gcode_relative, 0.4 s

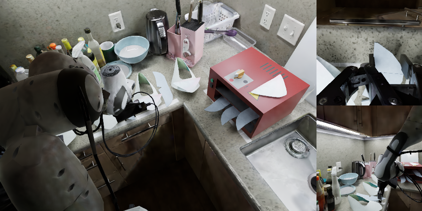R 560 99 29, 9 2 -100, -50 87 -3, 44. Camera -11 -174 862, 60 13 -79, 8 -99 -10

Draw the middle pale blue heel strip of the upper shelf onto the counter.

G91 G1 X0.4 Y0.0 Z0.2 A0.0 B0.0 C0.0 S5.0
